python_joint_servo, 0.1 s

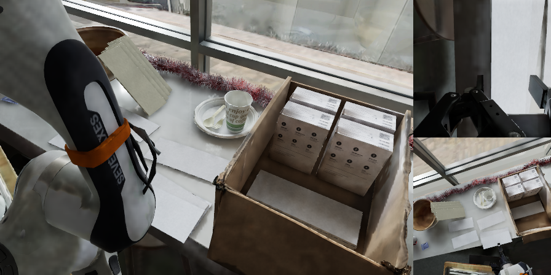R joints -47 24 -9 -155 99 132 -82, 274 -193 38, 63 30 -71, 69 21 70, 58. Camera 134 -542 603, 52 53 -68, 73 -69 2
arm.servo_j([-0.825, 0.411, -0.149, -2.705, 1.737, 2.297, -1.431])
arm.gripper.move(0.058)

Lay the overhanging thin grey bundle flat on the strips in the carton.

arm.servo_j([-0.811, 0.471, -0.114, -2.665, 1.803, 2.303, -1.459])
